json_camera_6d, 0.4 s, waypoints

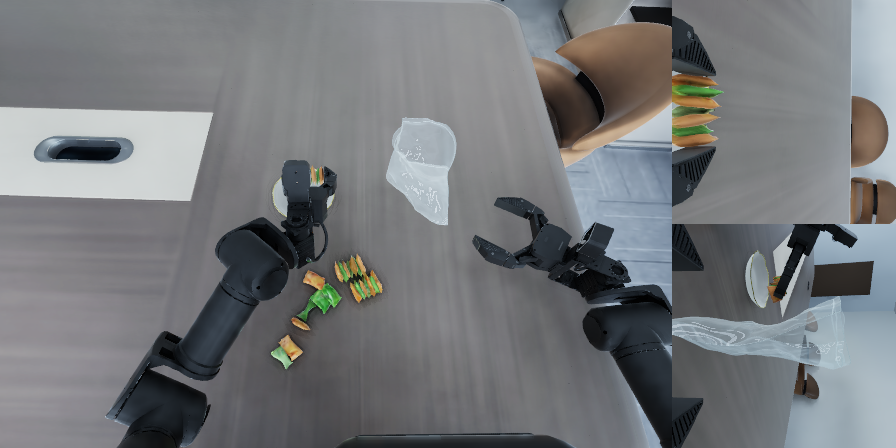R 315 -18 740, -80 -46 39, 59 -73 35, 108. L -62 -123 799, -3 -57 82, 100 -2 2, 67. Camera 756, 0 -43 -90
{"right": {"position": [0.315, -0.018, 0.740], "rotation": [-0.125, -0.510, -0.851, 0.588, -0.729, 0.350], "gripper": 0.108}, "left": {"position": [-0.062, -0.123, 0.799], "rotation": [-0.001, -0.821, -0.571, 1.000, -0.017, 0.022], "gripper": 0.067}}

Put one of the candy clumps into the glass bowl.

{"right": {"position": [0.315, -0.018, 0.740], "rotation": [-0.125, -0.510, -0.851, 0.588, -0.729, 0.350], "gripper": 0.108}, "left": {"position": [-0.085, -0.132, 0.838], "rotation": [-0.049, -0.800, -0.598, 0.994, -0.097, 0.048], "gripper": 0.025}}
